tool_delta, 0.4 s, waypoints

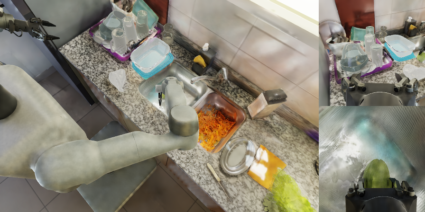R 58 1056 563, 1 94 34, 0 -34 94, 55. L -521 686 729, 74 57 35, 41 3 -91, 89. Camera 1123, 0 91 42, 100 0 0

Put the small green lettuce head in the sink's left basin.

R501495517500500500493
